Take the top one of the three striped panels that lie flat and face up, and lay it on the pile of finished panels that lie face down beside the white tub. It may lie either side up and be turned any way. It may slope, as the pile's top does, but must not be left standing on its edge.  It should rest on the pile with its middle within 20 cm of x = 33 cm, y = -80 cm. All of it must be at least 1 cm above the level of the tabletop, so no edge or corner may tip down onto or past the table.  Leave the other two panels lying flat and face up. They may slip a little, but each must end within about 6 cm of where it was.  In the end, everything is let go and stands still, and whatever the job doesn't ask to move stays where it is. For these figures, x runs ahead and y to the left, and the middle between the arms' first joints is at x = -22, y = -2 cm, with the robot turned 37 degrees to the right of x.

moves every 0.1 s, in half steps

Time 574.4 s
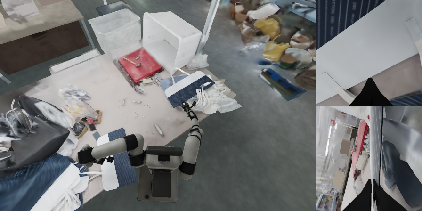C560 R569824456463513592533594500002e576762342 L390825307501600500478500402000e412695289

R490496504
R496498502
R498498502
hold
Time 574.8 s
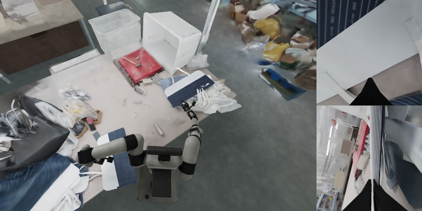C560 R568824456462512592533595501002e575762343 L390825307501600500478500402000e412695289

hold
hold
hold
hold
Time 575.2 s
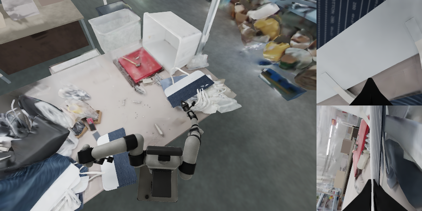C560 R568824456462512592533595501002e575762343 L390825307501600500478500402000e412695289

hold
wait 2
R500498500500502500540
R500500500500502500540
R506502500498502500540
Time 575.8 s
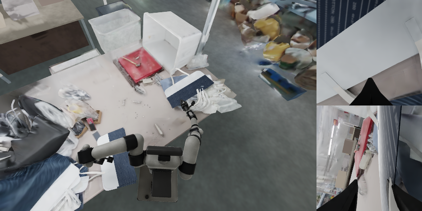C560 R567823457462511592532595502039e575762343 L390825307501600500478500402000e412695289

R508506496498500500540
R496504498498498500540
R498502500500500500525
R498500500500502500509
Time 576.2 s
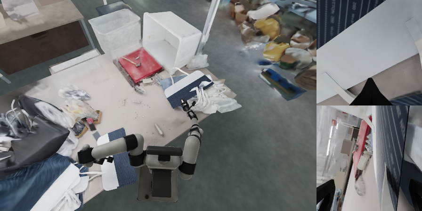C560 R568823456463512592532595501085e575762343 L390825307501600500478500402000e412695289

hold
hold
R510502500
R500504498
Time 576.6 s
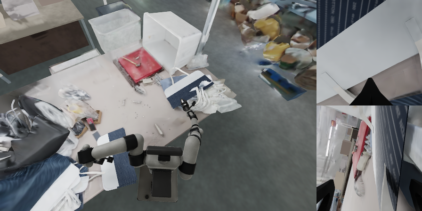C560 R569824456463513592533594500086e576762342 L390825307501600500478500402000e412695289

R501500486
R505494478
R536500458
R553512438
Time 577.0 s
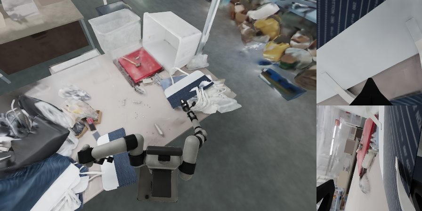C560 R568820452462510592532595503086e584763335 L390825307501600500478500402000e412695289

R543508436
R534496447
R523492471
R523478477
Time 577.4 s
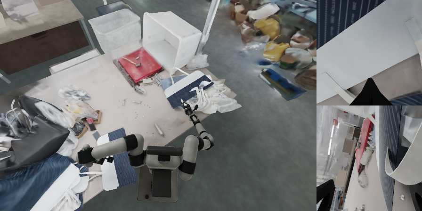C560 R572819443462511592532595502086e595763325 L390825307501600500478500402000e412695289

R519460473
R519462475e538490460
R523478477e525496467
R513500483
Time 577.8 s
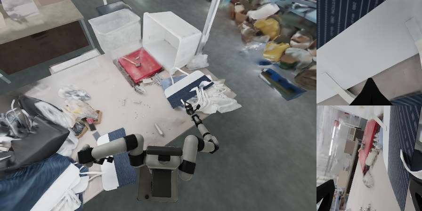C560 R574811439462511592532595502086e601761319 L390825307501600500478500402000e412695289

R506508492
R506508498
R504506498
R504504498
R504504498
R504506498
R502504498
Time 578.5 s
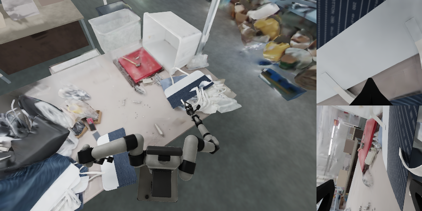C560 R574811439462511592532595502086e602761318 L390825307501600500478500402000e412695289

hold
hold
hold
hold
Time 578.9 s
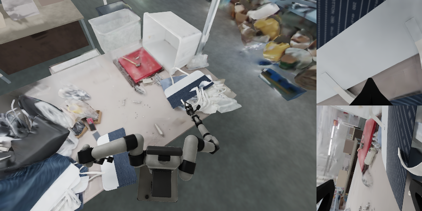C560 R574811438463511592533595501086e602761318 L390825307501600500478500402000e412695289

hold
hold
hold
hold
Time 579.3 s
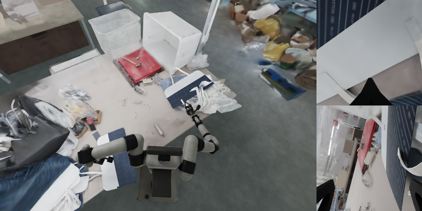C560 R575811438463512592533595501086e602761318 L390825307501600500478500402000e412695289

hold
hold
hold
hold
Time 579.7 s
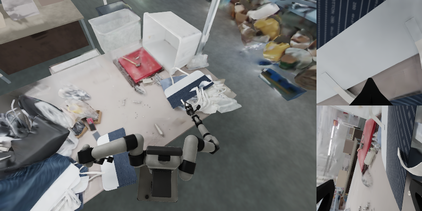C560 R575811438463512592533595501086e602761318 L390825307501600500478500402000e412695289

done
